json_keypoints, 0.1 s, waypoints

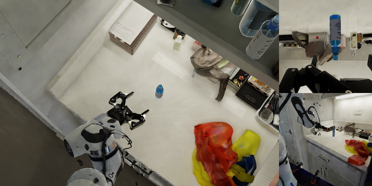R 599 11 117, 77 -50 -41, 54 84 0, 87. Camera 225 -103 1539, 27 9 -96, 30 -95 0
{"arm": {"points": [507.4, 70.9, 165.9, 570.5, -33.4, 117.1, 628.4, 56.1, 117.2]}}

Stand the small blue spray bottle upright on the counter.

{"arm": {"points": [507.7, 69.2, 164.8, 570.7, -35.0, 115.5, 628.6, 54.7, 115.6]}}
